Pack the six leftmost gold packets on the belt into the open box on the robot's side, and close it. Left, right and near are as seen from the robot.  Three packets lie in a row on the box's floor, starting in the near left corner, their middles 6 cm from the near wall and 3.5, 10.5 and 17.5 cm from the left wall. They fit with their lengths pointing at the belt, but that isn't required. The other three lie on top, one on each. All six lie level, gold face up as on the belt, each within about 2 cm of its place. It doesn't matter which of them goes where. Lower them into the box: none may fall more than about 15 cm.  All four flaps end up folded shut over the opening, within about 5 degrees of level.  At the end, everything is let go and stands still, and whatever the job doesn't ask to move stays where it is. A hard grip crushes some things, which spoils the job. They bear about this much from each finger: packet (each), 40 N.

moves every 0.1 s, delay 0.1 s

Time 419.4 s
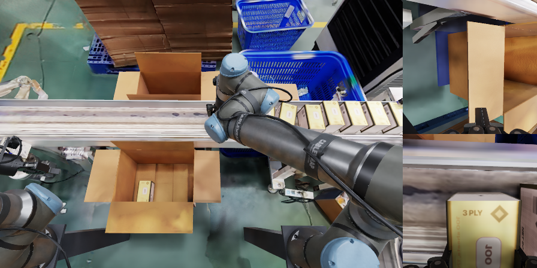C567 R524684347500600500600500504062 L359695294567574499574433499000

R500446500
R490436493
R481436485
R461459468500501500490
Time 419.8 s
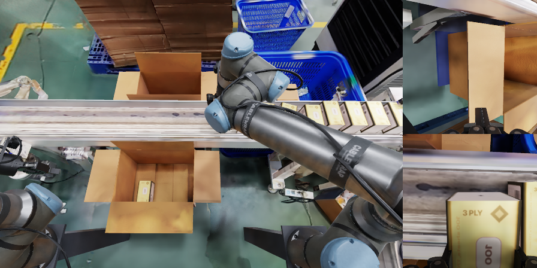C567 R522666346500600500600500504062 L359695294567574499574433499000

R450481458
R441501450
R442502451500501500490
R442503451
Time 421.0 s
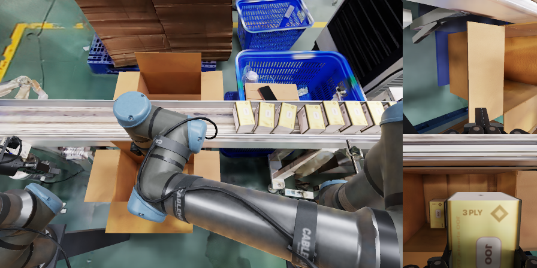C567 R462667298500600500600500500062 L359695294567574499574433499000

R459533466
R471525476
R479519482
R490509492
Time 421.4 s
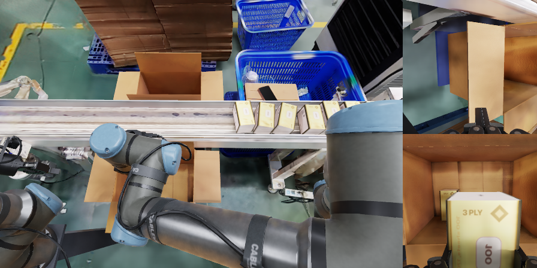C567 R449678287500600500600500499062 L359695294567574499574433499000

R495504496
hold
hold
R500510499
R500522499
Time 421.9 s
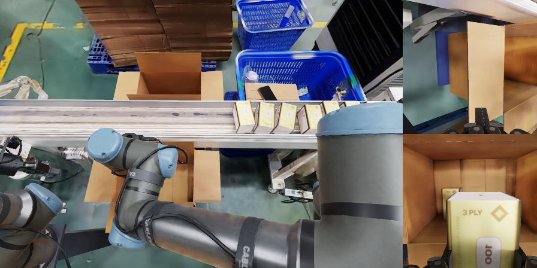C567 R447680285500600500600500499062 L359695294567574499574433499000

R500544498
R500557498500500500490
R501571496
R502576496
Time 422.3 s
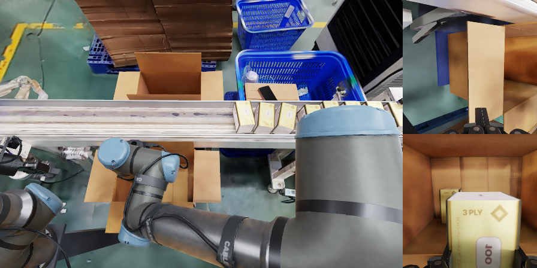C567 R446695285500600500600500499062 L359695294567574499574433499000

R502579495
R501579496
R501579495
R502579495
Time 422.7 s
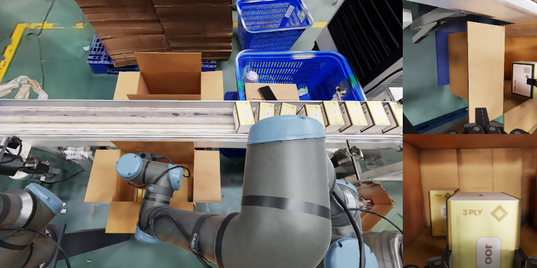C567 R446723283500600500600500499062 L359695294567574499574433499000

R502579495
R501579497
R496570499
R492562499
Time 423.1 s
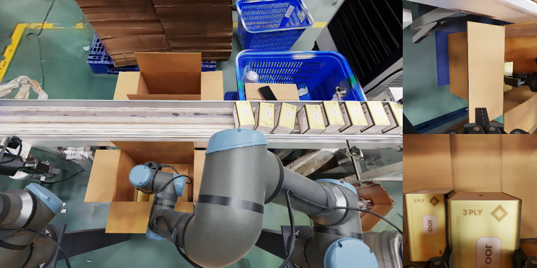C567 R446751282500600500600500499062 L359695294567574499574433499000

R483537499
R476518499
R473502500
R474502500
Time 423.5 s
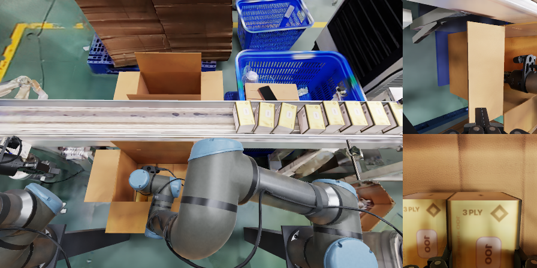C567 R440764282500600500600500499062 L359695294567574499574433499000

R477501500
R478501499
R494501499
R508501499
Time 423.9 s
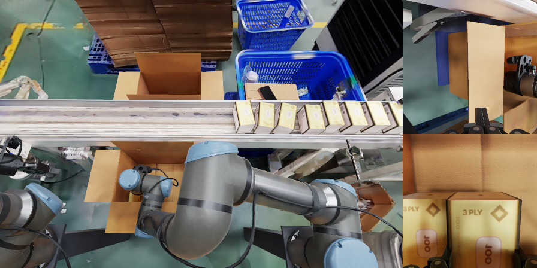C567 R431764282500600500600500499062 L359695294567574499574433499000

R514508500
R507512501
R503515502
R502514501
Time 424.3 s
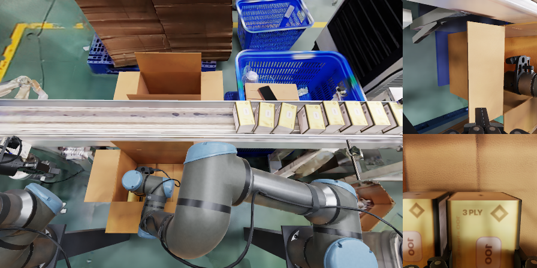C567 R434767282500600500600500499062 L359695294567574499574433499000

R501507501
R501504501
hold
hold
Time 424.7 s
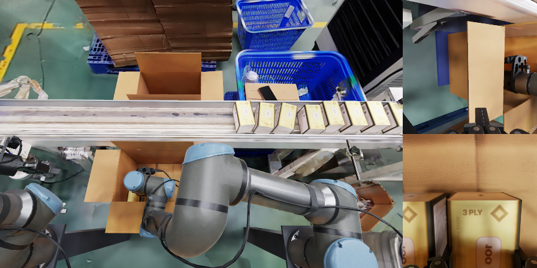C567 R435770282500600500600500499062 L359695294567574499574433499000

hold
R501500501501500501514
R501500500501500501513
R501500500500500500513
R499499499500500500507
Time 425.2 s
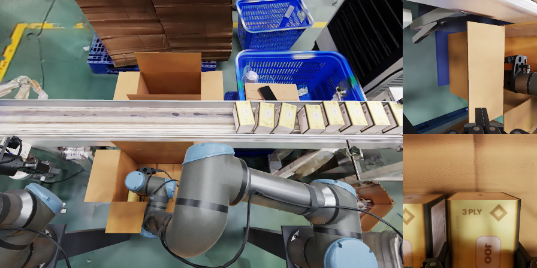C567 R435770282499600500600501499072 L359695294567574499574433499000

R499487500
R500476501
R503453500
R507441500
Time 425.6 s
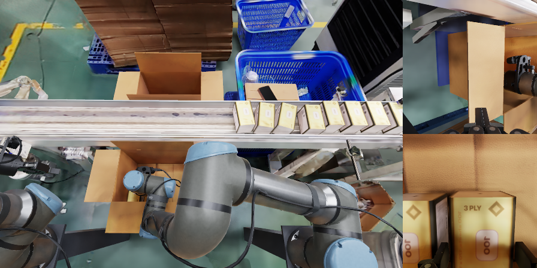C567 R435764282499600500600501499075 L359695294567574499574433499000

R520429503
R529428505
R538427507
R538427507
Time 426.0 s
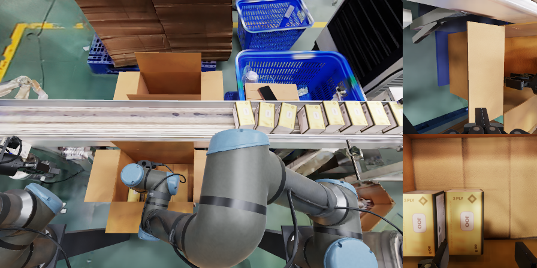C567 R443740283499600500600501499075 L359695294567574499574433499000

R540429511
R541430514
R544434520
R545435523500499500500
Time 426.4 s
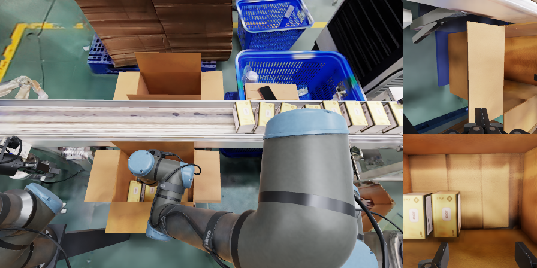C567 R457715287499600500600501499075 L359695294567574499574433499000

R547440529500498500500
R547442532
R549445536500498500500
R549446537
